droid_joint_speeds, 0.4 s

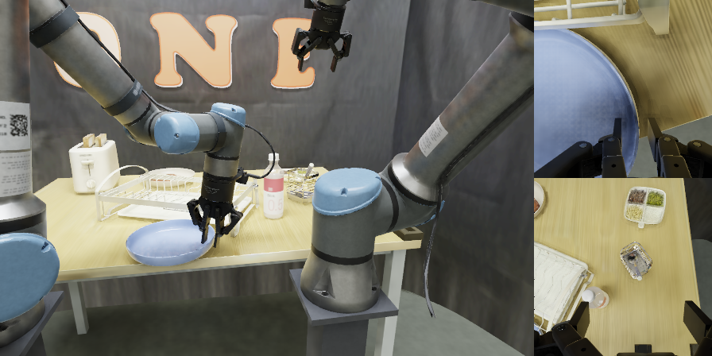R joints -73 -54 -111 -78 83 15, 374 -360 431, 47 2 -88, 0 -100 -2, 87. L joints -138 -99 -129 -47 100 -24, 204 -58 35, 7 17 -98, -42 -89 -18, 27. Camera -531 -68 398, 95 -16 -28, -17 -99 0

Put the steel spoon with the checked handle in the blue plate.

[-0.25, -0.76, 0.33, -0.34, 0.22, -0.28, 0.20, 0.00, 0.38, 0.27, -0.65, 0.00, 0.00, 0.70]
